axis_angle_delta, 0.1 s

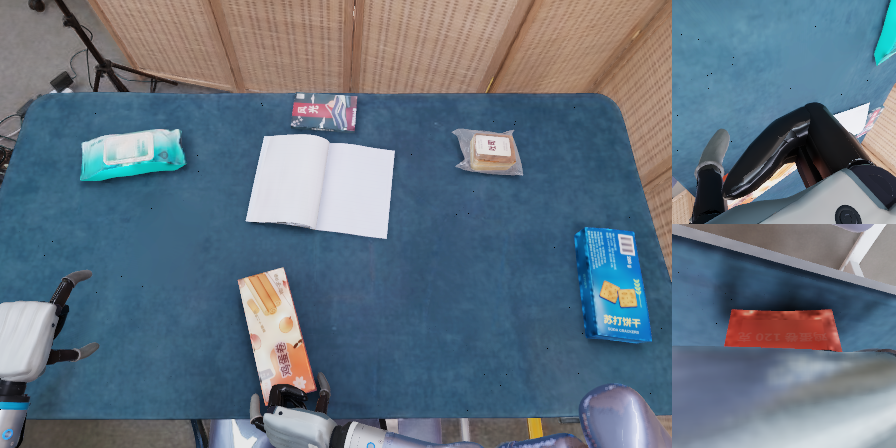R 235 58 43, 48 15 -87, -30 95 0, 103, tips -34 65 138, -44 155 144, -40 75 88, -58 70 83, -71 71 70. L 344 375 146, 46 -42 -78, 87 2 50, 105, tips 6 67 140, 16 161 144, 25 77 92, 37 78 76, 51 81 63. Camera 222 -16 833, 38 0 -93, 1 -100 1

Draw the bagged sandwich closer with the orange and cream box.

right position: 0.0 0.0 -0.2; rotation: 0.37 -0.72 0.59 0.1; gripper: 6.3; thumb: 0.2 1.1 -0.6; index: -0.1 -1.1 0.2
